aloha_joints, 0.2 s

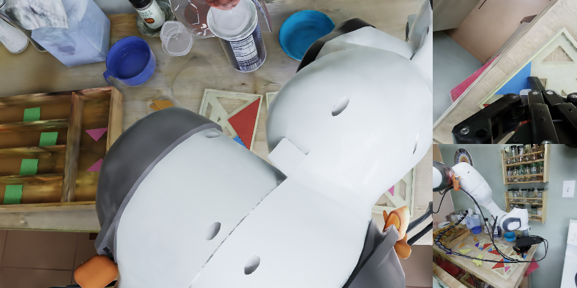R joints -47 28 9 -118 -7 146 -78, 467 -363 18, 0 0 -100, -70 72 0, 0. Camera 144 -205 856, 28 24 -93, 7 -97 -23
[-0.814, 0.491, 0.158, -2.060, -0.122, 2.552, -1.357, 0.00]

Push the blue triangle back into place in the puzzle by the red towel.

[-0.824, 0.450, 0.169, -2.062, -0.109, 2.512, -1.367, 0.00]
